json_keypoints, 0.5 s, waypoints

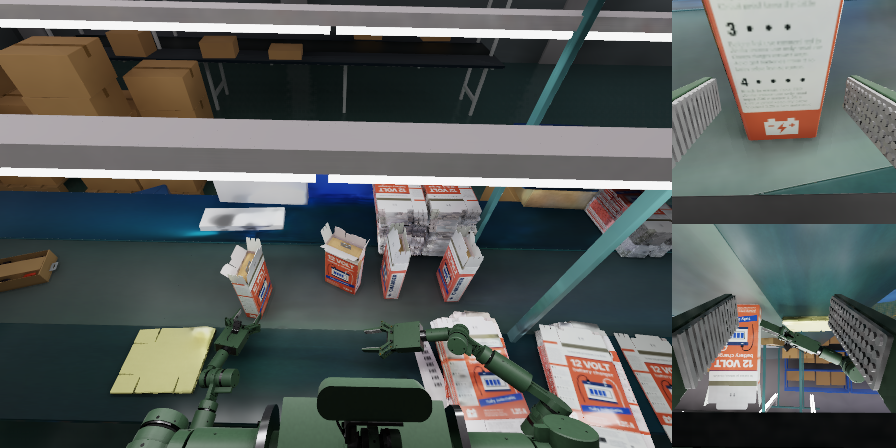R 408 -67 150, 12 85 -51, -99 14 0, 63. L 557 414 65, 90 -16 -40, -18 -98 0, 83. Camera -75 57 1292, 69 0 -72, 1 -100 1
{"right": {"points": [393.2, -169.6, 211.1, 449.1, -73.4, 150.0, 366.8, -61.6, 149.9]}, "left": {"points": [449.1, 434.0, 113.3, 548.0, 363.7, 65.1, 566.5, 464.8, 65.2]}}

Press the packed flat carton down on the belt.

{"right": {"points": [393.2, -169.6, 211.1, 449.9, -73.5, 150.0, 365.9, -61.4, 149.9]}, "left": {"points": [404.1, 442.2, 131.6, 502.9, 371.0, 83.3, 521.5, 474.5, 83.2]}}
